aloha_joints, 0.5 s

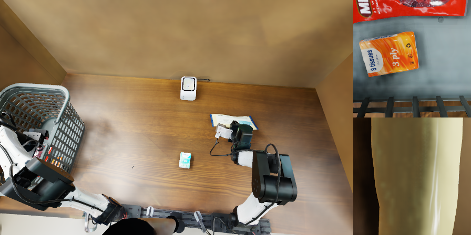R joints -1 107 37 41 1 -91, 452 -267 60, 87 -3 -49, 49 -1 87, 23. L joints 58 106 100 -76 -1 -34, 198 569 180, 6 12 -99, 100 1 6, 105. Camera 16 -3 900, 47 4 -88, 8 -100 0
[1.008, 1.854, 1.746, -1.334, -0.015, -0.590, 0.99, -0.022, 1.871, 0.649, 0.716, 0.010, -1.590, 0.21]

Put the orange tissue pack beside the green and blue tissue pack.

[1.045, 1.937, 1.587, -1.241, -0.013, -0.723, 1.00, -0.022, 1.871, 0.649, 0.716, 0.010, -1.590, 0.00]
